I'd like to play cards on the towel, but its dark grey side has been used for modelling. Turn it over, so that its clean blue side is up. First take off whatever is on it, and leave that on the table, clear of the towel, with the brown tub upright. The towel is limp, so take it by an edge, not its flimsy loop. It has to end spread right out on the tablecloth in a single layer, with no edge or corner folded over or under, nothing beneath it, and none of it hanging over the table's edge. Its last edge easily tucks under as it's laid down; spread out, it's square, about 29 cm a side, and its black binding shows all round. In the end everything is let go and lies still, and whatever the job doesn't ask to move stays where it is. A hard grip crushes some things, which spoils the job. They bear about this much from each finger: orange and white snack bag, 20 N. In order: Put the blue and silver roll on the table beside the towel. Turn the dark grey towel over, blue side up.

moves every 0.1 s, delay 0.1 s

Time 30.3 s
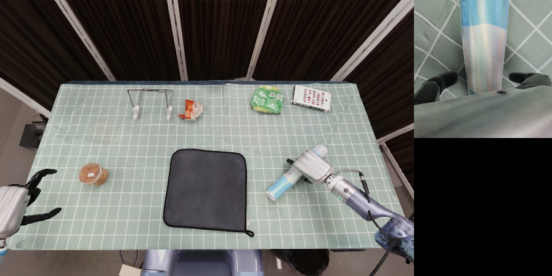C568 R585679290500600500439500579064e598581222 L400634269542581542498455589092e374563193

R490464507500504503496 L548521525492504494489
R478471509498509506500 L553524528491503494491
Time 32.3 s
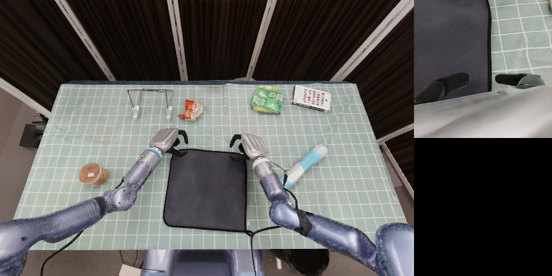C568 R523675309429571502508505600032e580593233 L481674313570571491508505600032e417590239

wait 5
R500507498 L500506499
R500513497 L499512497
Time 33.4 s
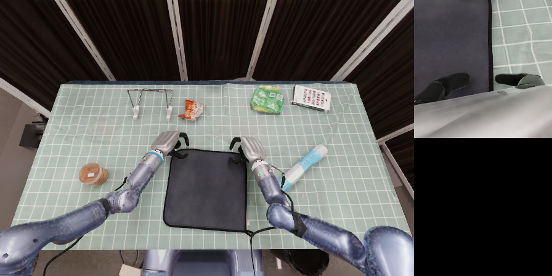C568 R523681308429570503509505600032e578598231 L482679312570571491508505600032e419595237

R500510499 L498511499
R500512498 L499512498
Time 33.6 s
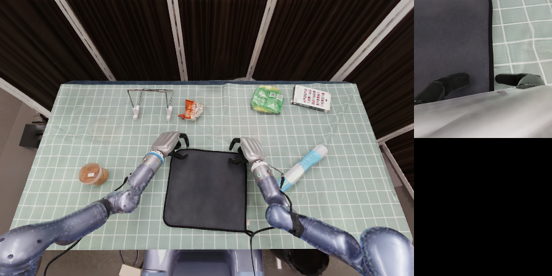C568 R524683308429570503509504600032e577599230 L481681312570571491508505600032e420596236

R499512497 L499511499
R499509497 L499508499
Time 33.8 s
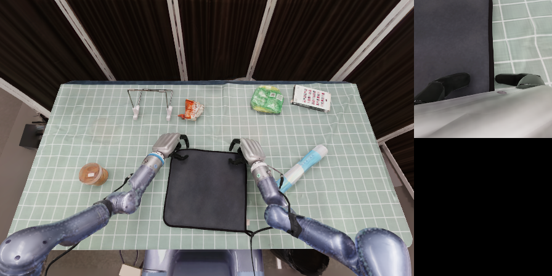C568 R524685308429570503509505600032e576601230 L482683311570570491508505600032e421598236

R499506498 L498506499
R500505498 L499505500
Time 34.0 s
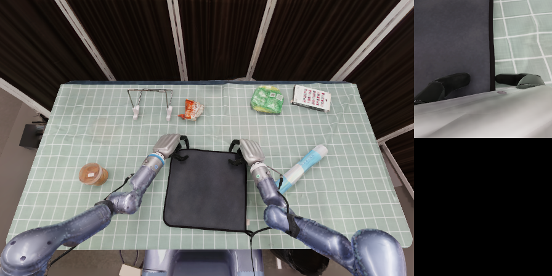C568 R523686308429570503509504600032e575601229 L482684311570571491508505600032e422599235

R500504498 L499503500
R500503498 L499502500
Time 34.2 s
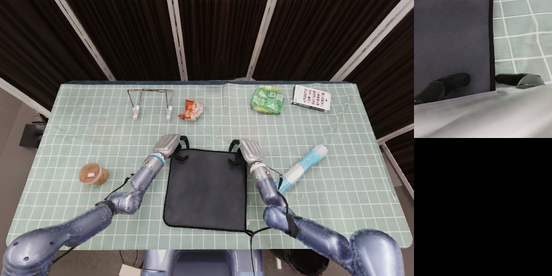C568 R523686308429570504509504600032e575602229 L481685311570571491508505600032e422599235

R500503498 L499502499
R500503497 L499502499
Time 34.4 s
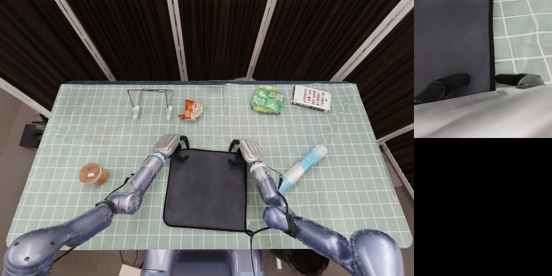C568 R523686308429570503509504600031e575602229 L481685312570571491508505600032e422600235

R500500500500500500500 L500500500
hold
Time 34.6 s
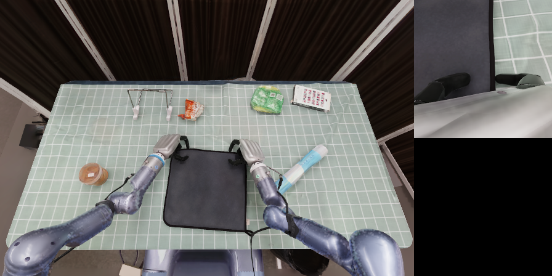C568 R523686308429570504509504600031e575602229 L481685312570571491508505600032e423600235

hold
hold
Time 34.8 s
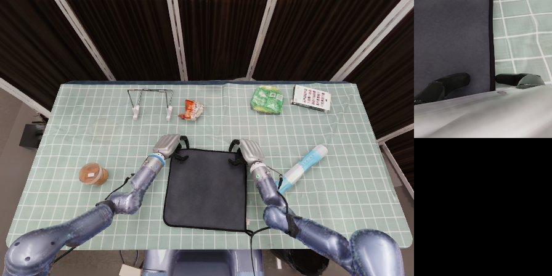C568 R523686308429570504509504600031e575602229 L481685312570571491508505600032e423600235

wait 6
L500501500
L500502500
hold
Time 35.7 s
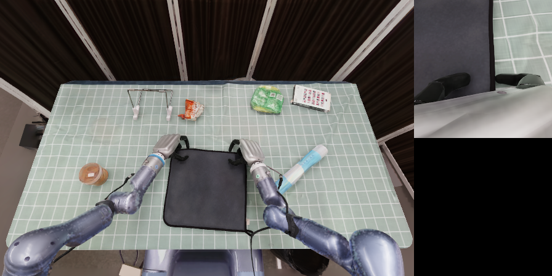C568 R523686308429570504509504600031e575602229 L481685312570571491508505600032e423600235

hold
hold
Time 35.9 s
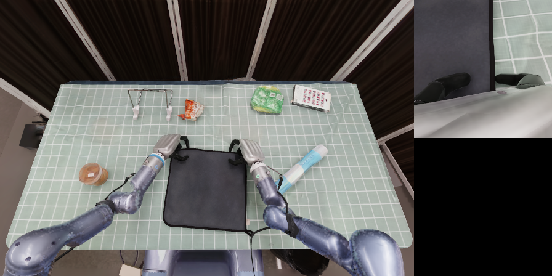C568 R523686308429570504509504600031e575602229 L481685312570571491508505600032e423600235

hold
L500500500
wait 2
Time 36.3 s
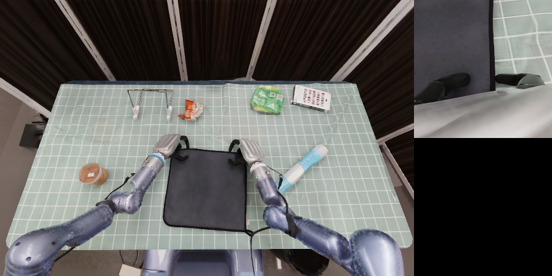C568 R523686308429570504509504600031e575602229 L481685312570571491508505600031e423600235

hold
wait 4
R500500500500500500471 L500500500500500500471
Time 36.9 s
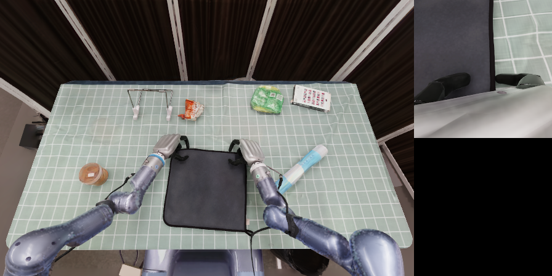C568 R523686308429570504509504600031e575602229 L481685312570571491508505600031e423600235

R500500500500500500471 L500500500500500500471
R501501499500500500488 L499501500500500500488
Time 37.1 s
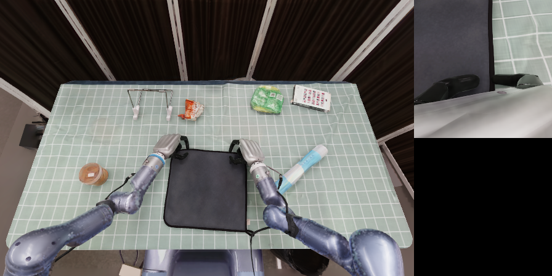C568 R523686308429570503509504600012e575602229 L482685312570571491508505600011e423600235

R501499501500501500495 L499500501500500500495
R501499501500501500495 L499500501500500500495
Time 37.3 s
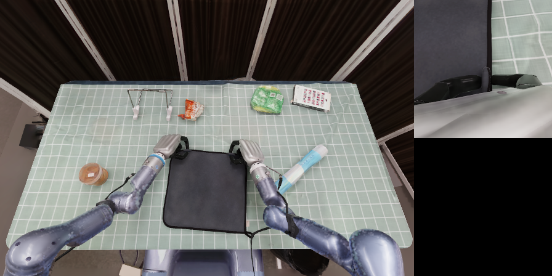C568 R523686308429570503508504600008e575602229 L482685311570570490508506600009e423600235

R501499502500500500495 L499500501501500500495
R500498502
